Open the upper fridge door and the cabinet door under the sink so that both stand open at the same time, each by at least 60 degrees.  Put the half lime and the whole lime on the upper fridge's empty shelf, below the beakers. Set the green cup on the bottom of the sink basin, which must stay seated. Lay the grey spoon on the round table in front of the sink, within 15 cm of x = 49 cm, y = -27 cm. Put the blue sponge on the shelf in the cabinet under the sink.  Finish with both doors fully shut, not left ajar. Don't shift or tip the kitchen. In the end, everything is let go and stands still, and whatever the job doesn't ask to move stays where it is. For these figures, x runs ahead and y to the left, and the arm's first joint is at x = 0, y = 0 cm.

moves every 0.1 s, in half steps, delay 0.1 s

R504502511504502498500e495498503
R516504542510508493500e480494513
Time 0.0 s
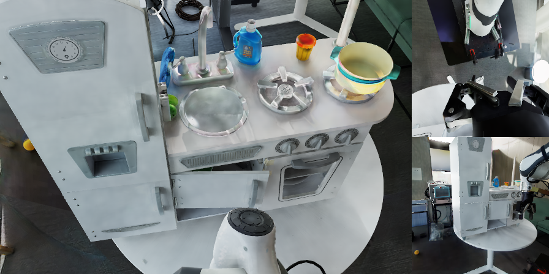C553 R500719290487595471403481482089e524611200

R533510587522516486500e458488532
R556514636532526476500e437482555
R572518675539532472500e425480584
R584522700543534470500e424480612
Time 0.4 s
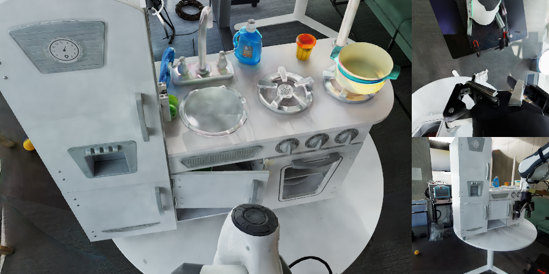C553 R508720309493599491401492492089e517610206

R587526714546534471500e436486633
R585528718547532477500e455492647
R575528709544528485500e478500648
R566524692542526493500e500508639
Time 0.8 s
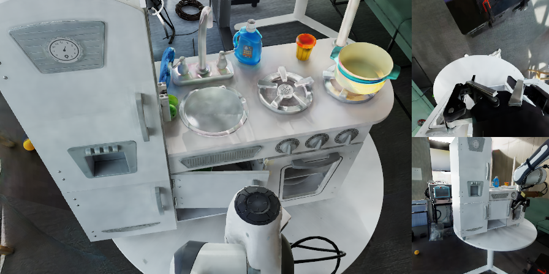C553 R518723336503599514400502506089e511609219

R553518669538522498500e517512623
R541512637532518501500e526514598
R526506598523512501500e521512568
R512502560514508501500e515508540
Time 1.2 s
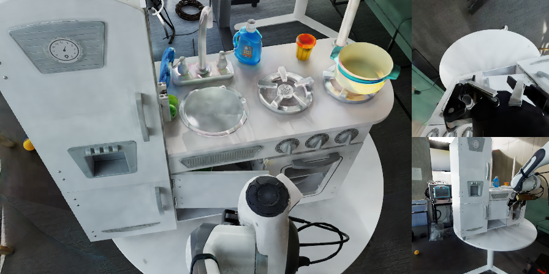C553 R526725357506595531401501516089e511610233

R504498532507504501500
R501494518
R500494512
R500496509
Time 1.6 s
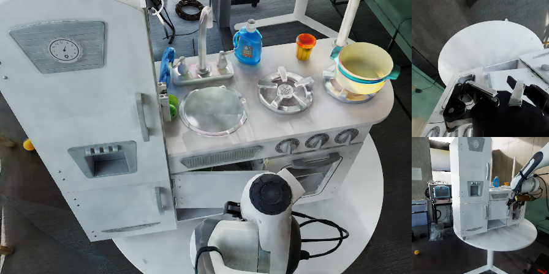C553 R526726360505594533401500517089e513610237

R500498509
R502498508
R503500505
R502500504
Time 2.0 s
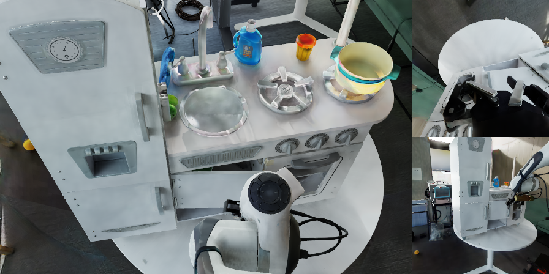C553 R526725361506594534402500517089e513610237

hold
hold
hold
hold
R500508513500500500483
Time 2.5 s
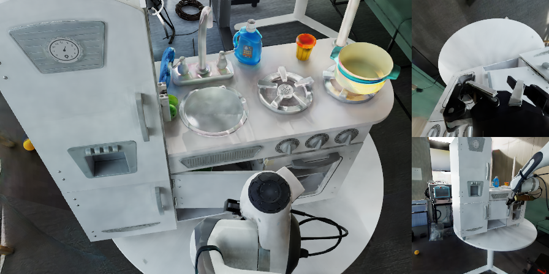C553 R526725361506594534402500517089e513611238

R500518525500500500483
R501526536500500500467
R503532544498500501478
R503532546499500503468
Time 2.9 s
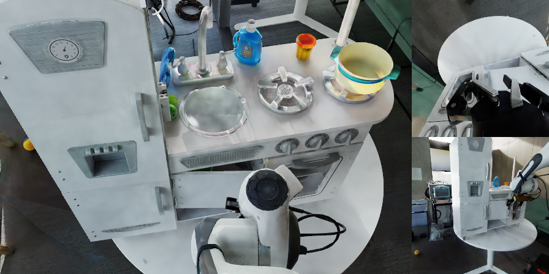C553 R527728365507594534402501517065e515612242

R502530545499500503476
R501524540501500502486
R502516529
R503512523
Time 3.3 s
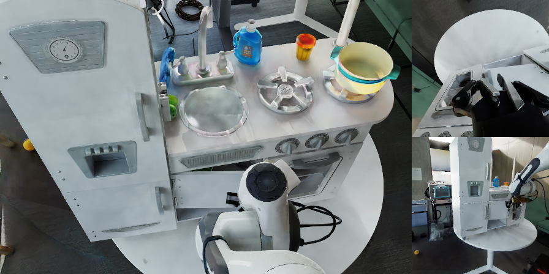C553 R527731371506594534402500517041e518614248

R503510519
R503510519
R503510519
R503512519
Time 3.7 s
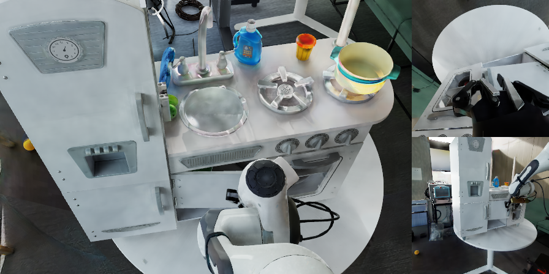C553 R527733373506594534402500517041e520615251

R502510517
R503508510
R503506505
R504502503
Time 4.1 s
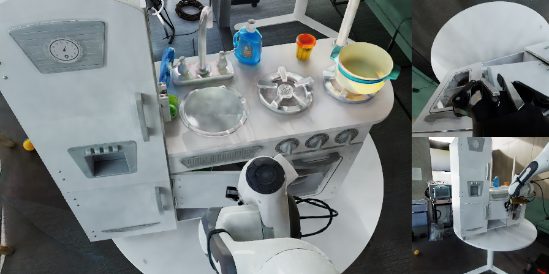C553 R527734375505594534402499517041e521616253

hold
hold
hold
hold
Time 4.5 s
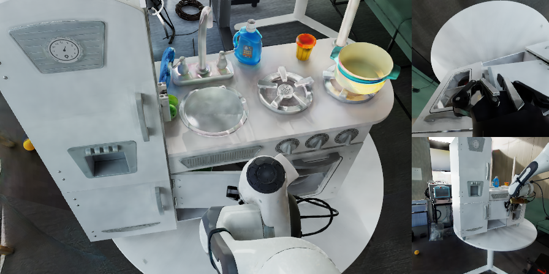C553 R527734375506594534402499518041e521616253

hold
hold
hold
hold
